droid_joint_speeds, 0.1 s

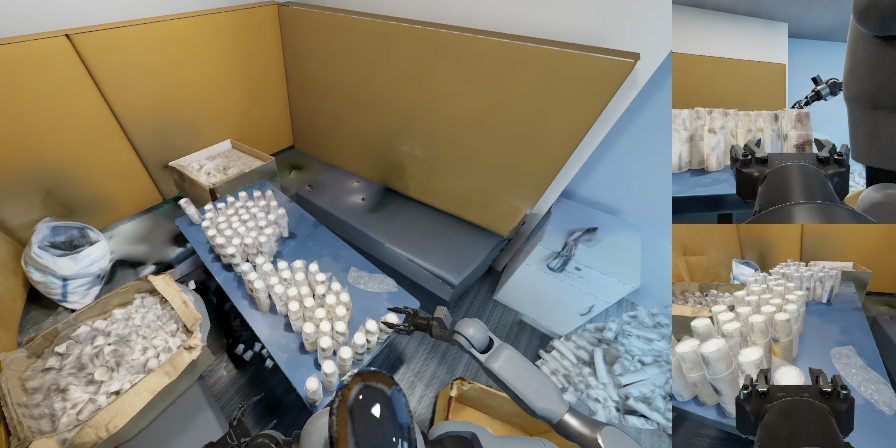R joints -91 3 57 127 73 -24 -25, 413 -134 165, 44 74 -51, 85 -52 -1, 56. L joints 139 -66 -74 -117 -66 -32 82, 138 256 128, 61 -79 10, -79 -61 0, 82. Camera -43 57 1143, 68 -1 -73, 0 -100 0

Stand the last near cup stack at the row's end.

[0.02, 0.71, 0.67, 0.03, -0.46, -0.74, -0.79, 0.44, 0.00, 0.00, 0.00, 0.00, 0.00, 0.00, 0.00, 0.20]
